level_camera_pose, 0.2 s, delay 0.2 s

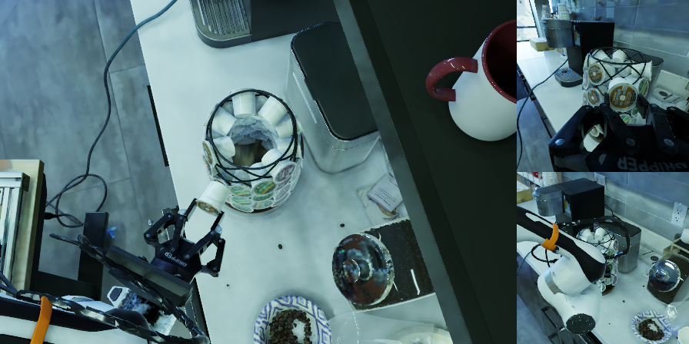R -88 910 187, 43 22 87, 90 -2 -44, 47. Camera 1157, 0 96 27, 100 0 0
R478727297543522587590498456047

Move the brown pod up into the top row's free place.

R486726294528524593596500472037
